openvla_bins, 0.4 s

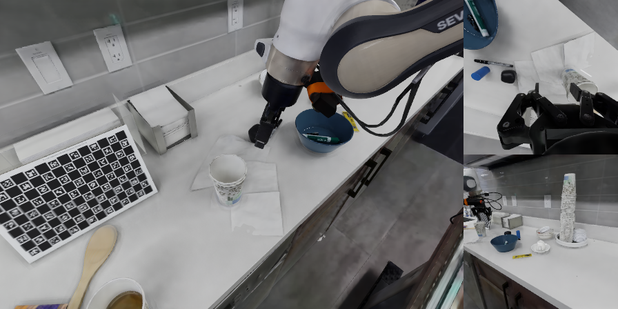R 76 -46 581, -17 64 75, -33 68 -65, 69. Camera 556, 1 -68 -73

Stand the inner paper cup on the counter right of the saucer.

100 146 101 123 138 120 202
